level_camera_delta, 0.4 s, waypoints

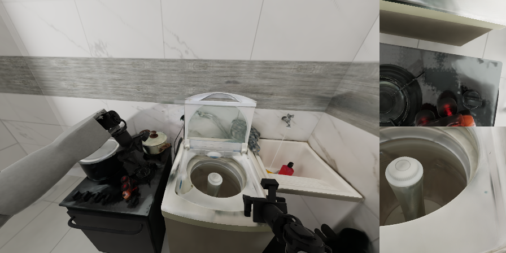R 269 467 290, 6 52 86, 100 -1 -6, 89. L -236 402 443, 38 92 3, 7 0 -100, 89. Base. Head 0 29. Camera 593, 1 47 88, 100 -2 0

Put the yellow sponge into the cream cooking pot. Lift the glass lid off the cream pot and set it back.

R500500500500499500500 L500499500500500500500 B519504504
